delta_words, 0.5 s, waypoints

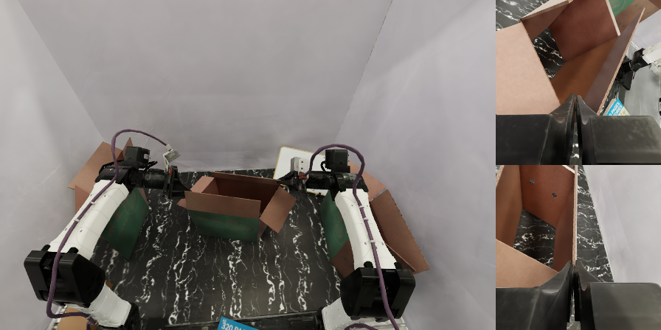R 118 532 457, -93 24 28, 14 -47 87, 2. L -187 563 423, 92 34 19, 36 -54 -76, 0. Camera 867, 1 71 71, 100 -1 0

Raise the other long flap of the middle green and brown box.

R left 7 down 9 away 7 tipnear 28 cw 2 tipleft 5 close 2 L left 16 up 27 near 32 tipaway 9 tipleft 5
